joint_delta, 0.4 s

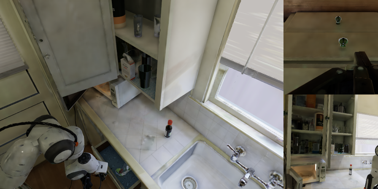R joints -25 42 11 -148 19 201 -18, 394 -116 -152, 16 -4 -99, 31 95 1, 0. Camera 107 -622 1098, 63 39 -68, 53 -85 0

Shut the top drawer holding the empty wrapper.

R506535491590499512490499
